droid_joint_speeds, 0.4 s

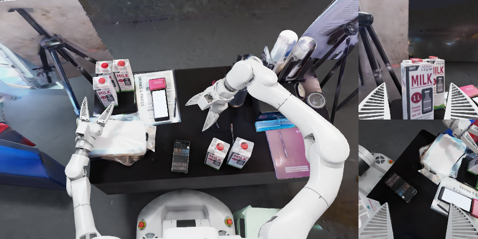R joints 42 -50 -88 -93 26 -8 78, 517 -54 257, -7 45 -89, 84 51 19, 114. L joints 58 21 -16 -85 -21 -8 -30, 653 386 154, 98 -21 0, -21 -98 -3, 118. Camera 27 20 1324, 41 0 -91, -3 -100 -1

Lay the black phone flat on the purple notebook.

[0.19, 0.40, -0.35, 0.08, -0.16, 0.36, 0.00, 0.04, 0.00, 0.00, 0.00, 0.00, 0.00, 0.00, 0.00, 0.00]
